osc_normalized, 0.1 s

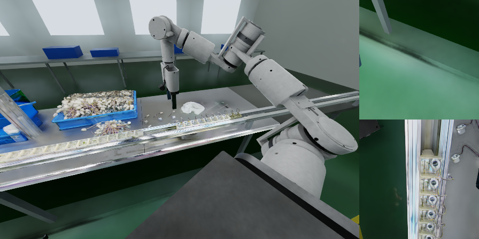R 505 -372 342, -1 -3 -100, 93 -37 0, 94. L 516 415 -110, 74 1 -67, 1 -100 0, 94. Base. Head -40 38. Camera 44 -34 669, 60 -51 -62, -65 -76 1

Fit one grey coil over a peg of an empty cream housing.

[0.000, 0.000, 0.000, 0.000, 0.000, 0.000, -1.00, 0.000, 0.000, 0.000, 0.000, 0.000, 0.000, -1.00, 0.031, 0.002, 0.012, 0.000, 0.000]
